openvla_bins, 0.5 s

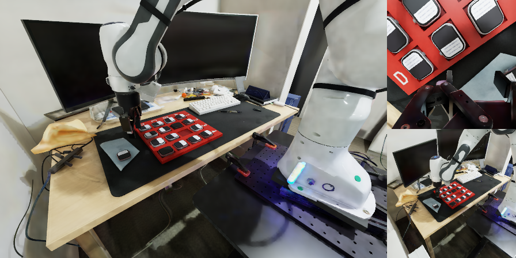R -226 9 588, -3 85 52, -1 52 -85, 66. Camera 368, 1 -86 -52

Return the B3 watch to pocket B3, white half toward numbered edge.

113 158 95 128 179 158 191
